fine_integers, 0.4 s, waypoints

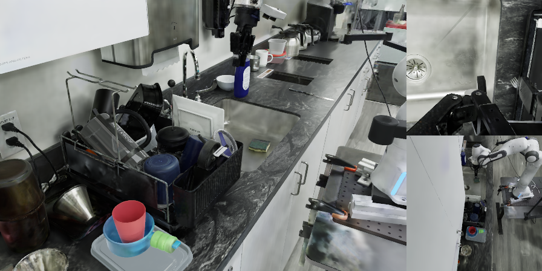R 522 -63 462, 1 22 -97, 7 97 22, 36. Camera 159 918 776, 39 -78 -49, -89 -45 1
52218,-6348,46193,1151,31152,3528,3608

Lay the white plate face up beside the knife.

54679,6977,47977,1715,30744,4593,3596
